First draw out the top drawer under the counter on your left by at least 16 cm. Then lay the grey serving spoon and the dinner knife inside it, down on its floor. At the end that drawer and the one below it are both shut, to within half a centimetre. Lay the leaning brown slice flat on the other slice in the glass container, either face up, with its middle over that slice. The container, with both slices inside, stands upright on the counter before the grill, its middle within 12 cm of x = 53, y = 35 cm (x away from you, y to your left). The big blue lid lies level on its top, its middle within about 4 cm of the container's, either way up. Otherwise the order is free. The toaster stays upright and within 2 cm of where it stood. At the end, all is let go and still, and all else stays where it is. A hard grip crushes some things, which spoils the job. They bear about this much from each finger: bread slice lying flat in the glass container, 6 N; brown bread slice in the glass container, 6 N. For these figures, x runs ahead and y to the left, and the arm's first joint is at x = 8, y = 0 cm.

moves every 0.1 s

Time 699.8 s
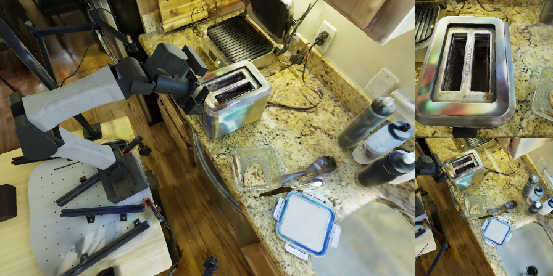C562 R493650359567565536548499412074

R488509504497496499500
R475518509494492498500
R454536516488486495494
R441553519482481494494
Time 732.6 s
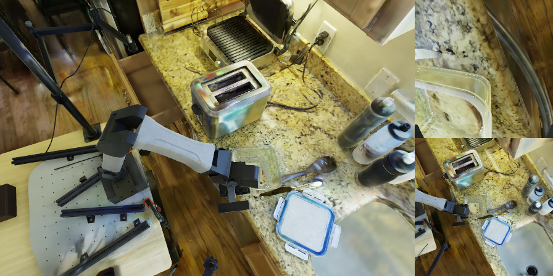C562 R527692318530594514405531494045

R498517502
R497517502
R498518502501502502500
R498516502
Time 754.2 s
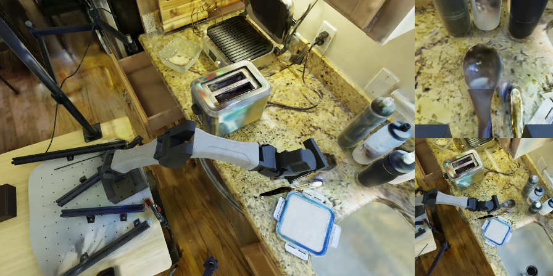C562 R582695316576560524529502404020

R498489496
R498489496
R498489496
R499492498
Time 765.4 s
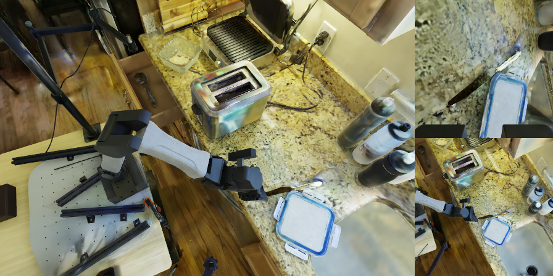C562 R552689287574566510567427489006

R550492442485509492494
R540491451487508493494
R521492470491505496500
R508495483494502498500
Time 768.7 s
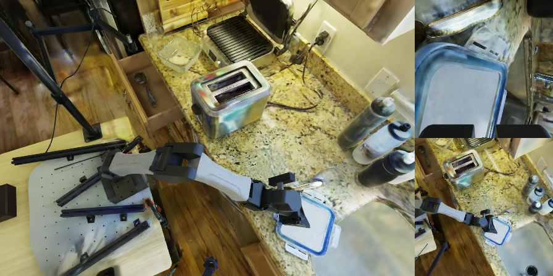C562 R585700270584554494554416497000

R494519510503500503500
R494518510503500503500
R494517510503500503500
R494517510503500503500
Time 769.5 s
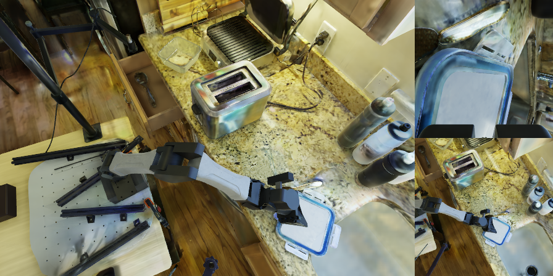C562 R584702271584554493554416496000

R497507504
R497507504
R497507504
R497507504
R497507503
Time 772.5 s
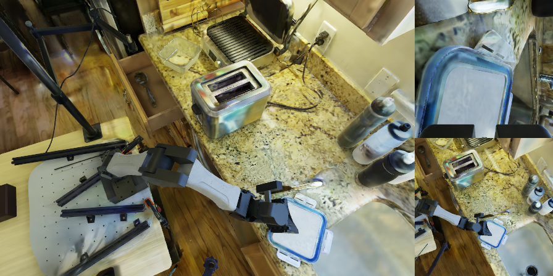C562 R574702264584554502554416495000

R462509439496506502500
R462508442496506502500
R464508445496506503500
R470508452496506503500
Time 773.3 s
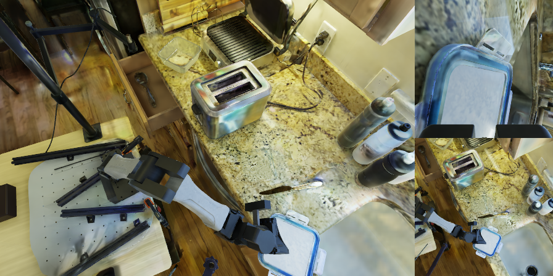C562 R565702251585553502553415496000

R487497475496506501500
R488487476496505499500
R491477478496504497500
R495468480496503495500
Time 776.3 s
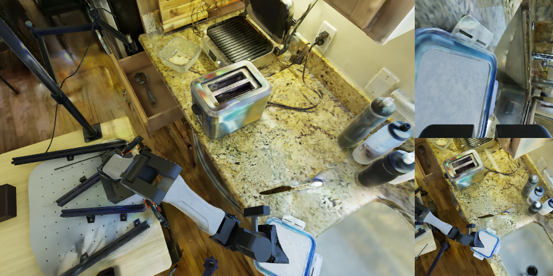C562 R562695244586551497550414496001

R503496514510505499506
R505492528521510499508
R506488539529514500500
R505487545535517501511
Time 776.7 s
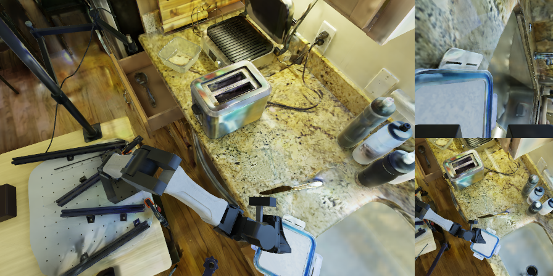C562 R564694252586552499551416482011

R504488545538519501500
R501492544539521502509
R499495543540522504506
R499497544540523505509
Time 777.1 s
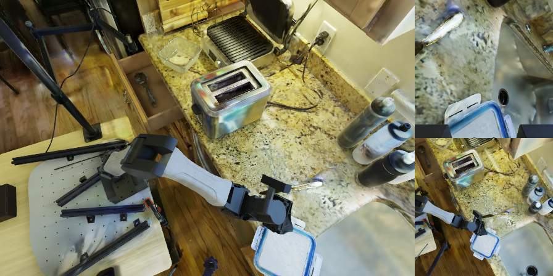C562 R565691270583555504547433443021

R500496546540523504505
R500495547540524504509
R499494548540524505505
R498494548540524506509
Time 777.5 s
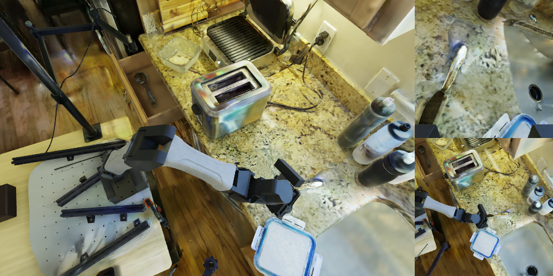C562 R566691286581558508536462415031

R498494548540524507506
R496496541535521507507
R495498534529518507500
R495499520520513505500
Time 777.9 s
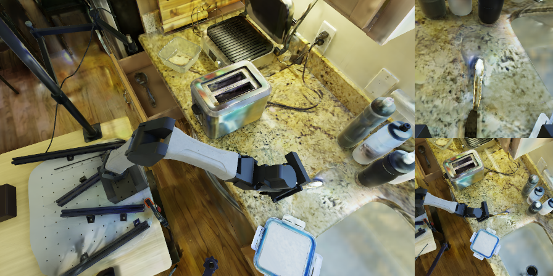C562 R566690299578561512521492403038

R496499509512509503500
R497498503507506502500
R497498501504504502500
R497498501503503501500
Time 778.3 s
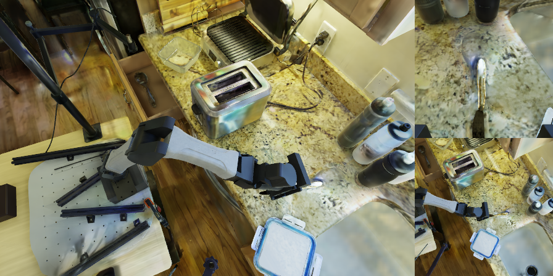C562 R565690300578562511516498401038

R497498501503502501500
R498499501
R498499501
hold
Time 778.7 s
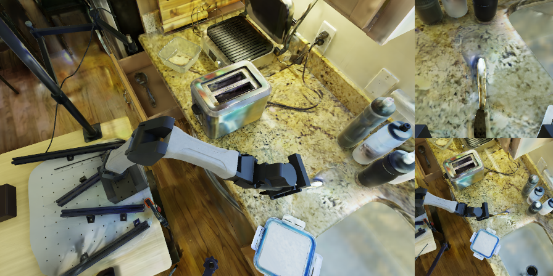C562 R565690301578562511514500401038

hold
hold
hold
hold
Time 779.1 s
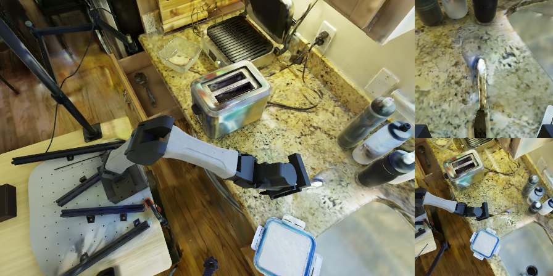C562 R565690301578562511514500401038

hold
R507506501
R514510502
R527517504
R534533507500500501500
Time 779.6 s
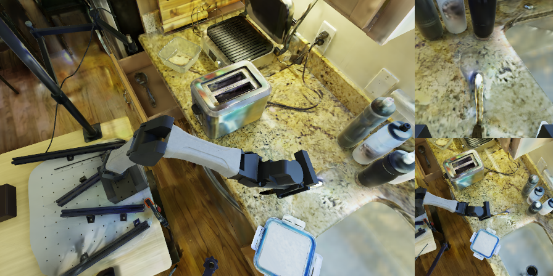C562 R570684300581557511514499401038

R526548509501500505500
R521556509501501507500
R519550506500501506500
R520541503500502504500
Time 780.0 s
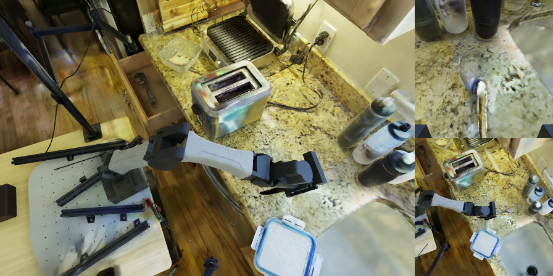C562 R580692303581557512515499401038

R515536503500501504500
R511537503500501505500
R507539503500501506500
R505541503500501506500
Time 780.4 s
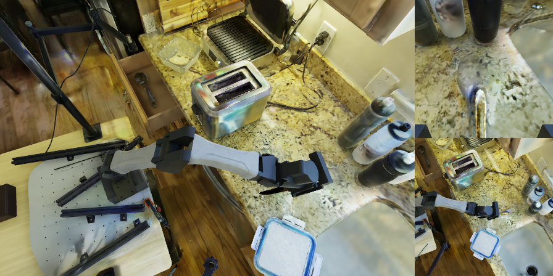C562 R584693303582557511514499401038

R504541503500501506500
R503541503500501507500
R503540503500501507500
R504540503500501506500
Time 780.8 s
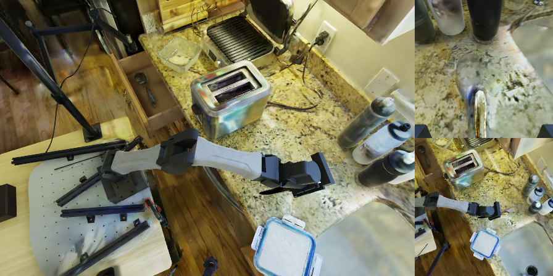C562 R586696303581558511514499401038

R502538503500501505500
R499537503500500506500
R498535503500500506500
R498534502500500505500
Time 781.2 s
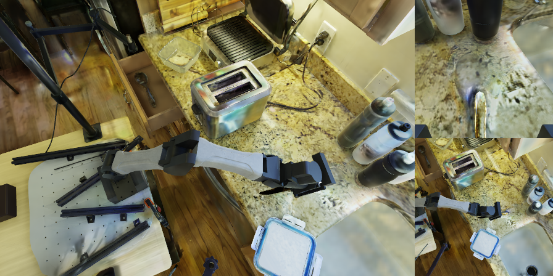C562 R587696304581558511514499401038

R498534503500500505500
R497535503500500505500
R498531502500500505500
R498521501500500503500
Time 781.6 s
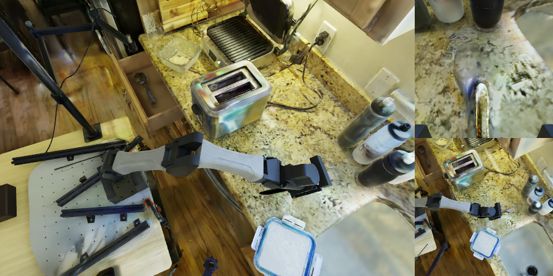C562 R586704304578562511514500401038

R500508500
R501498499
hold
hold
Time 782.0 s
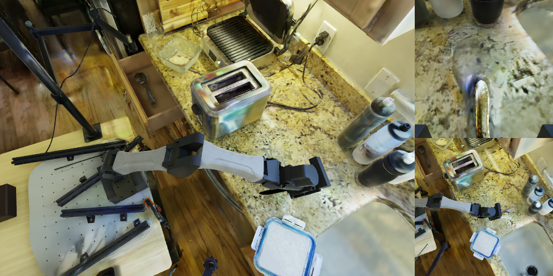C562 R586705304578562511514500401038

R500499500500500500462
R500499500500500500463
R500499500500500500477
R500499500500500500487
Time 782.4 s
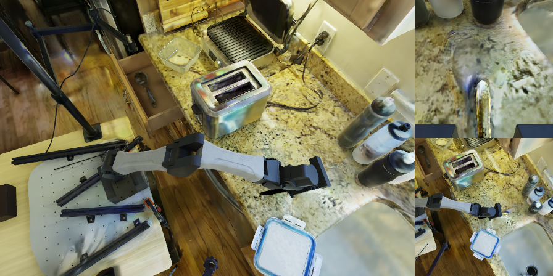C562 R586705304578562511514500401014

R500499500500500500487
R500499500500500500487
R495488498
R491477497
R485468495
R481458494
R487459496
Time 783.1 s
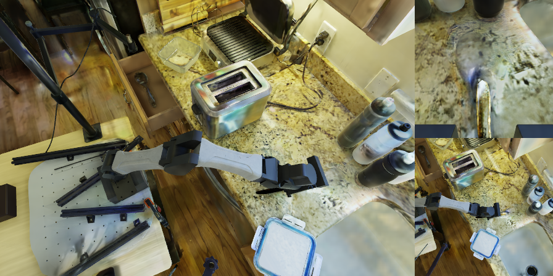C562 R582703305575565511514501401014

R494462495500500496490
R497469495500500496490
R496476495
R496479495
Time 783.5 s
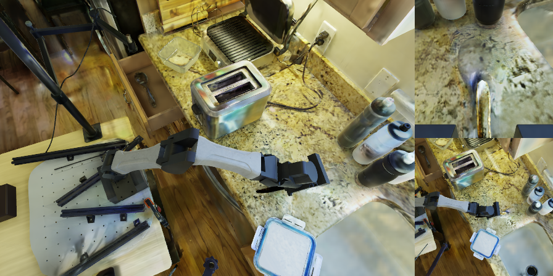C562 R582700305576564511514501401014

R496478495
R498478495
R500481497
R500489499
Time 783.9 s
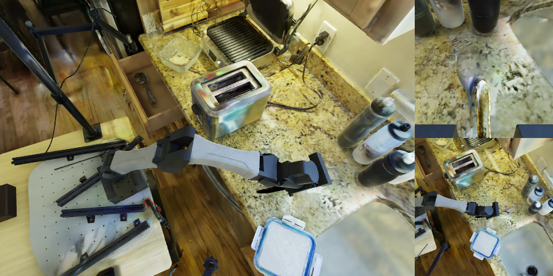C562 R582694303578561511513500401014

hold
R499506502
R499507502
R499507501
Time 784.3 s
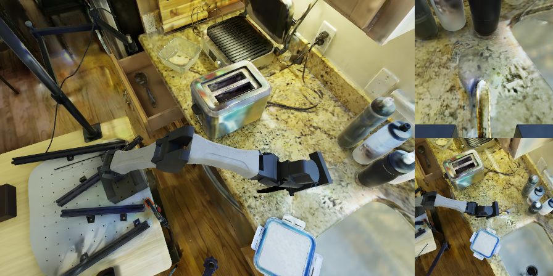C562 R582693303578561511514500401014

R499507501
R500506501
R500504501
R501503501
R501503501
R501503501
R488504503499497502490
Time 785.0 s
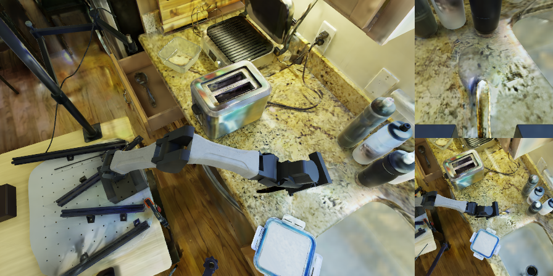C562 R581694303578562511514500401014

R475505505499495504490
R449500509498488506490
R436482511497483503490
R432464510495479497490
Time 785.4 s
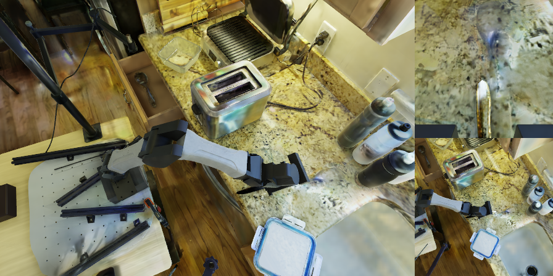C562 R564703307567572518523503403014

R435456508495477493490
R433462508494475494490
R430473510494474497490
R426483512494474499490
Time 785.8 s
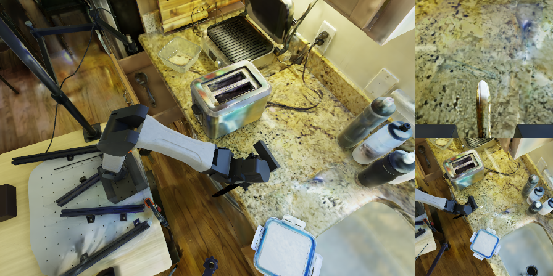C562 R536691310561573532547499412014

R425486512493474500490
R425487515493473499490
R427488518494472499490
R428493528495470499490
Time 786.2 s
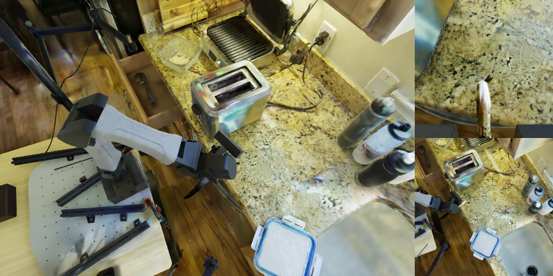C562 R508688315546578543569499428014

R429499537496469500490
R432505551498466502490
R435509562500464504490
R440512567501464504490
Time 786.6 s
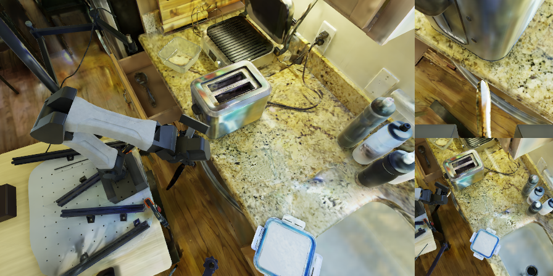C562 R484690331523581554590503457014

R442515568502465505490
R444516568502467506490
R444517567502470508490
R447518564501475508490
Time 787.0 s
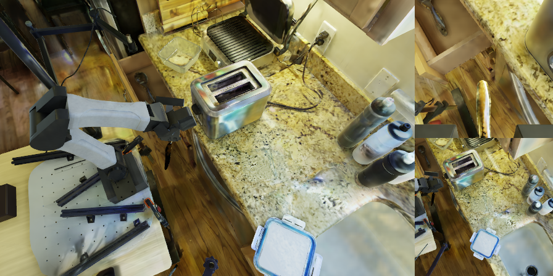C562 R465695354495581558600507499014

R449520563501480509490
R450525561499486510490
R450529559498490511490
R453531559498494510490
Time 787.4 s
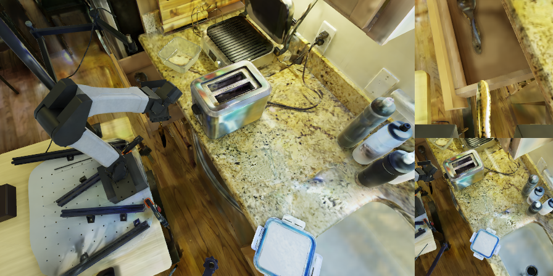C562 R450702378477578558596509525014

R457533558497496509490
R460532561498498508490
R466529567500498506490
R472521578504498504490
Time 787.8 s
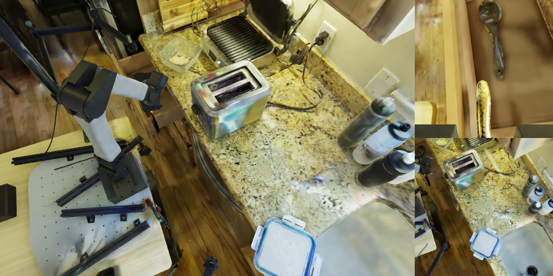C562 R437713395467576555593515535014

R473519583506498503490
R470521582506497503490
R469523581506496503490
R486532569507497495490
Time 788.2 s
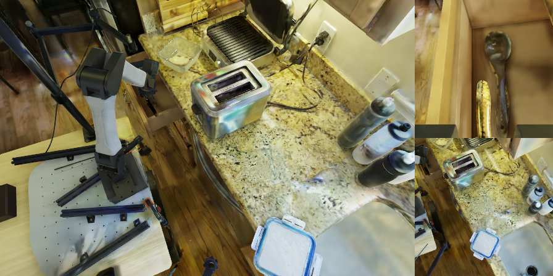C562 R426722425460570559588512546014

R504540558509497487490
R520546543511499481490
R529549534512499478490
R527544527511500480490
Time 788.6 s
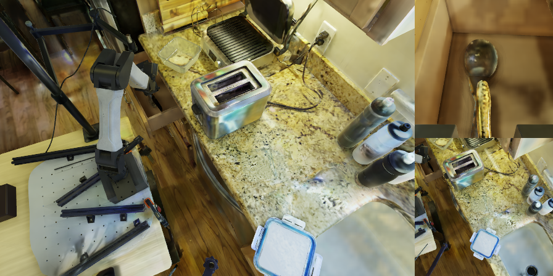C562 R429736439468567567587492549014

R522539524510501483490
R516527522509501488490
R512518521508501492490
R508508516505501495490
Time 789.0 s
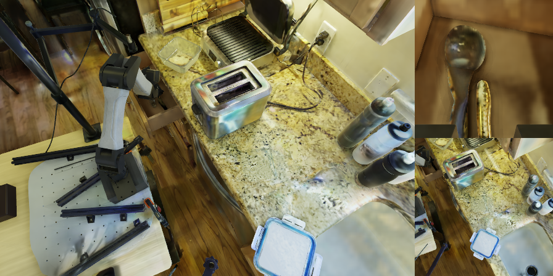C562 R433745443475564573585479548014

R505503512503501497490
R504501510502501498490
R503502509502501498490
R503502508
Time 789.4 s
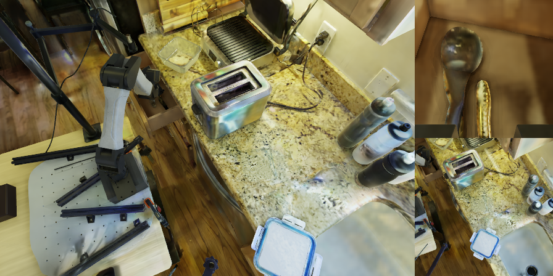C562 R434745445476563574585477547014

R503503506
R502503505
R501502503
R500501502
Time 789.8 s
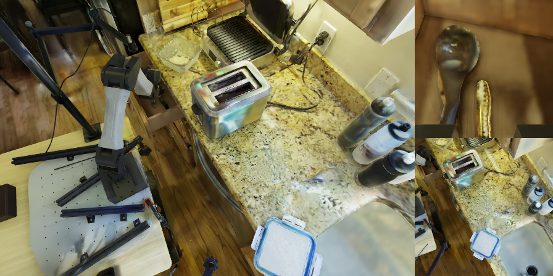C562 R434746446477563575585476547014

hold
hold
hold
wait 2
R500500500500500500517
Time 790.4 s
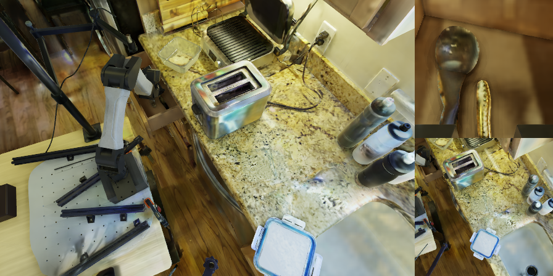C562 R434746447477562575585475546014

R500500500500500500517
R500500500500500500516
hold
R499502498
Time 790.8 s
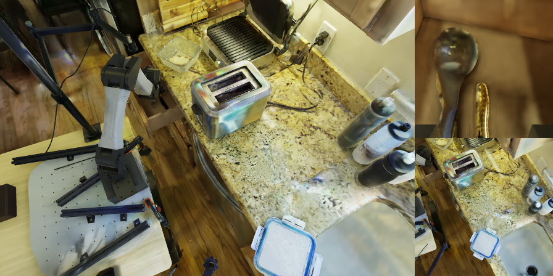C562 R434745447477562575585475546030

R499501498
R499501498
R500501498
R500492496
R500483494500500501500
R501466485499502503500
R501448477498503504500
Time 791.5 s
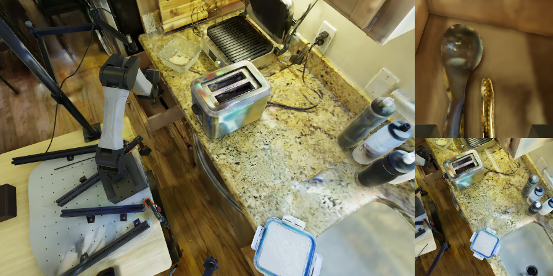C562 R434745444477564573585476547030

R502436462498507508500
R504435448497512511500
R506440436496516514493
R507445432497518516493
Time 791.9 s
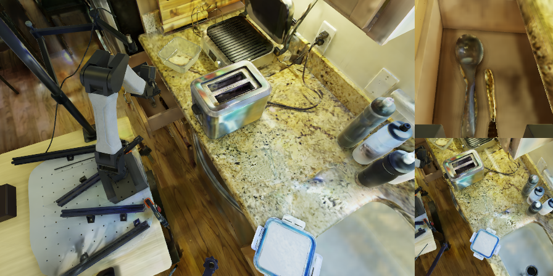C562 R434726429479566572590484541025

R502444435499517516494
R497441439501516515500
R473451446499508513493
R452462451496501511500
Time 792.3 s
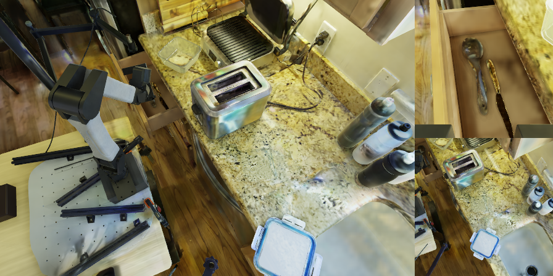C562 R434708409483565574596495527017

R432488459489494505493
R422507464484490499500
R445532480482493485500
R473547493482499472500
